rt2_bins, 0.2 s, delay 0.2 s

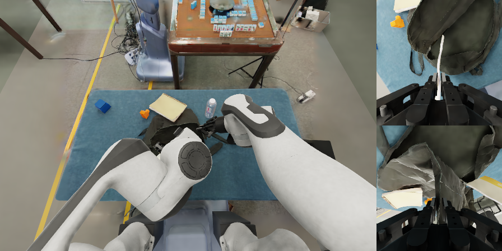R 500 -71 203, 13 73 -67, -85 44 30, 10. L 344 74 313, 22 31 -93, -55 -74 -38, 6. Camera 225 -18 890, 39 1 -92, 0 -100 -1

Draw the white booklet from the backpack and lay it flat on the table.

0 128 128 128 128 128 128 254 127 144 128 128 128 134 254
